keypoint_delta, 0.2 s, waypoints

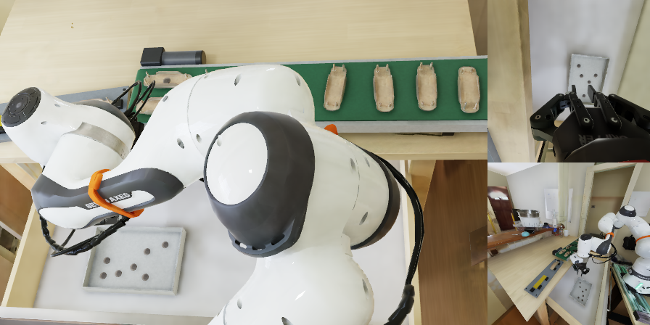R -394 894 446, 6 100 0, -1 0 -100, 31. Camera 848, -15 85 50, 98 17 0

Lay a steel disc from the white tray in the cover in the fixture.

R502582479485501495486501504
